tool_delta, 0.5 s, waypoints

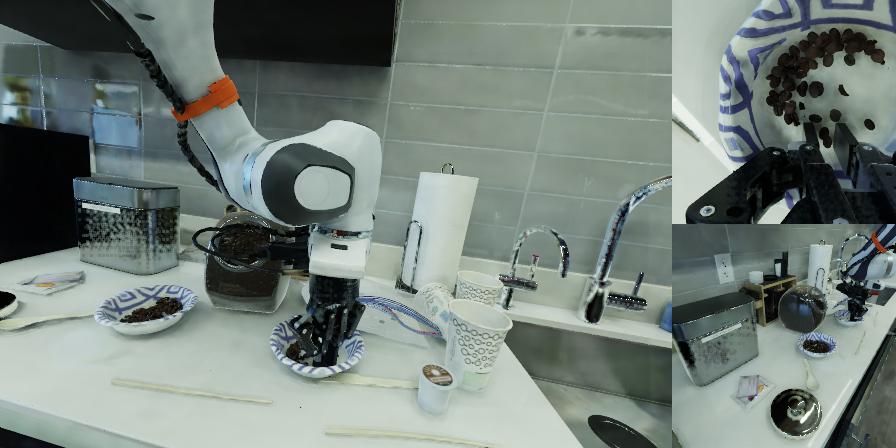R 15 286 367, -1 100 0, 73 0 68, 20. Camera 301, 2 18 98, 99 -11 0

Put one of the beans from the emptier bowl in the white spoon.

R500499502501500500480
